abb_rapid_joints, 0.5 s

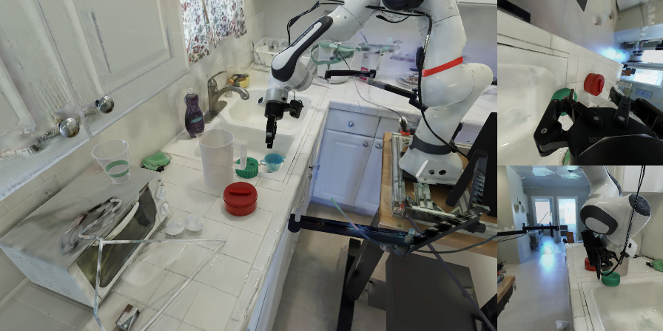R joints -44 39 45 -118 28 136 -35, 556 139 137, -8 72 -69, -10 68 72, 85. Camera 321 1041 780, 26 -74 -62, -94 -33 0
MoveAbsJ [-44.1,38.8,45.2,-118.4,28.2,135.6,-35.1], vmax, fine, tool0;
g_MoveTo 84.8;

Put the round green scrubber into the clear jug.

MoveAbsJ [-48.1,60.8,42.8,-99.5,30.3,121.5,-42.8], vmax, fine, tool0;
